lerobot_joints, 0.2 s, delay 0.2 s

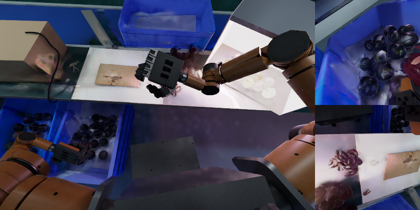R joints 1 76 131 75 -63 -70 -23, 533 74 207, 22 35 -91, -80 -47 -37, 35, tips -97 -78 145, -95 -112 145, -69 -128 147, -38 -90 42, -19 -109 35. L joints -47 -38 -106 66 -120 -109 17, 317 578 -218, 60 -12 -79, -13 -99 5, 44, tips -95 72 151, -110 132 146, -78 141 146, -36 90 43, -19 109 34. Torso joints 361. Base. Head 20 45. Camera 186 69 742, 37 -6 -93, -14 -99 1
{"right_j1.pos": 1.1, "right_j2.pos": 76.2, "right_j3.pos": 131.2, "right_j4.pos": 75.3, "right_j5.pos": -62.5, "right_j6.pos": -69.8, "right_j7.pos": -22.9, "right_grip.pos": 24, "right_thumb_x.pos": -97.3, "right_thumb_y.pos": -78.2, "right_thumb_z.pos": 144.8, "right_index_x.pos": -95.3, "right_index_y.pos": -112.3, "right_index_z.pos": 145.2, "right_middle_x.pos": -69.3, "right_middle_y.pos": -128.3, "right_middle_z.pos": 146.7, "right_ring_x.pos": -37.6, "right_ring_y.pos": -90.5, "right_ring_z.pos": 41.8, "right_little_x.pos": -18.7, "right_little_y.pos": -108.9, "right_little_z.pos": 35.1, "left_j1.pos": -47.1, "left_j2.pos": -37.6, "left_j3.pos": -106.2, "left_j4.pos": 65.9, "left_j5.pos": -120.4, "left_j6.pos": -108.7, "left_j7.pos": 17.5, "left_grip.pos": 29, "left_thumb_x.pos": -94.6, "left_thumb_y.pos": 72.3, "left_thumb_z.pos": 150.5, "left_index_x.pos": -110.5, "left_index_y.pos": 131.7, "left_index_z.pos": 146.3, "left_middle_x.pos": -78.3, "left_middle_y.pos": 140.5, "left_middle_z.pos": 146.3, "left_ring_x.pos": -36.4, "left_ring_y.pos": 90.1, "left_ring_z.pos": 43.1, "left_little_x.pos": -18.5, "left_little_y.pos": 109.2, "left_little_z.pos": 34.5, "t1.pos": 360.5, "forward.pos": 0.0, "left.pos": 0.0, "turn_left.pos": 0.0, "pan.pos": 19.9, "tilt.pos": 45.1}

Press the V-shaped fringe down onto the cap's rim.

{"right_j1.pos": 1.1, "right_j2.pos": 76.2, "right_j3.pos": 131.2, "right_j4.pos": 75.3, "right_j5.pos": -62.5, "right_j6.pos": -69.8, "right_j7.pos": -22.9, "right_grip.pos": 23, "right_thumb_x.pos": -97.8, "right_thumb_y.pos": -79.0, "right_thumb_z.pos": 144.0, "right_index_x.pos": -95.3, "right_index_y.pos": -112.2, "right_index_z.pos": 145.0, "right_middle_x.pos": -69.3, "right_middle_y.pos": -128.3, "right_middle_z.pos": 146.7, "right_ring_x.pos": -37.5, "right_ring_y.pos": -90.5, "right_ring_z.pos": 42.2, "right_little_x.pos": -18.7, "right_little_y.pos": -109.1, "right_little_z.pos": 35.4, "left_j1.pos": -47.7, "left_j2.pos": -37.8, "left_j3.pos": -105.6, "left_j4.pos": 65.0, "left_j5.pos": -120.0, "left_j6.pos": -108.8, "left_j7.pos": 18.2, "left_grip.pos": 28, "left_thumb_x.pos": -95.0, "left_thumb_y.pos": 72.1, "left_thumb_z.pos": 150.7, "left_index_x.pos": -110.6, "left_index_y.pos": 132.0, "left_index_z.pos": 146.5, "left_middle_x.pos": -78.6, "left_middle_y.pos": 140.8, "left_middle_z.pos": 145.8, "left_ring_x.pos": -36.5, "left_ring_y.pos": 90.2, "left_ring_z.pos": 43.1, "left_little_x.pos": -18.7, "left_little_y.pos": 109.4, "left_little_z.pos": 34.2, "t1.pos": 360.5, "forward.pos": 0.0, "left.pos": 0.0, "turn_left.pos": 0.0, "pan.pos": 19.9, "tilt.pos": 44.9}
